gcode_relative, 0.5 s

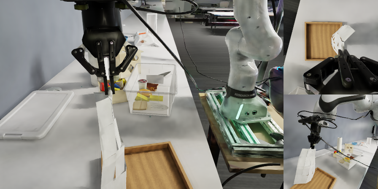R 478 473 249, -8 27 -96, 96 28 -1, 8. Camera 386 841 427, 6 -89 -46, -100 -7 0

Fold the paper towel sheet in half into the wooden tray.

G91 G1 X-60.7 Y16.7 Z-34.2 A-7.6 B-2.1 C0.2 S0.2
